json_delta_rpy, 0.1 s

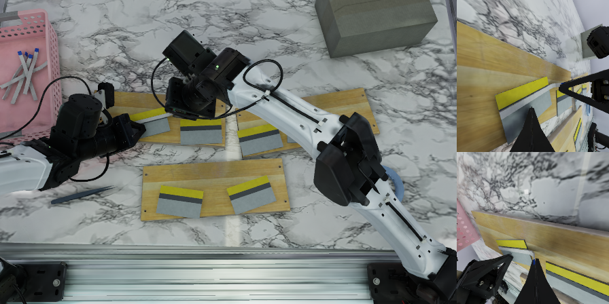R 353 91 40, 2 48 -88, -6 -87 -48, 0. L 319 169 28, 48 -55 -69, 5 -76 65, 0. Camera 8 -10 849, 30 -1 -95, 0 -100 1

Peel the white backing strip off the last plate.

{"right": {"position": {"x": 0.1, "y": 0.8, "z": 4.1}, "rotation": {"roll": 0.8, "pitch": 0.1, "yaw": -1.0}}, "left": {"position": {"x": 0.0, "y": -0.2, "z": 0.7}}}
